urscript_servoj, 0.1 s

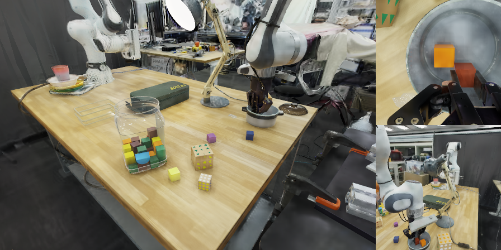R joints -14 32 -3 -135 6 167 -89, 464 -157 36, -1 -2 -100, -91 42 0, 25. Camera 115 524 395, 65 -58 -49, -67 -74 -2
servoj([-0.2449, 0.5581, -0.0545, -2.3547, 0.1050, 2.9104, -1.5563])
rq_move(183)

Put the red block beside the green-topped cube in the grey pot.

servoj([-0.2791, 0.5445, -0.0232, -2.3640, 0.1210, 2.9088, -1.5787])
rq_move(255)
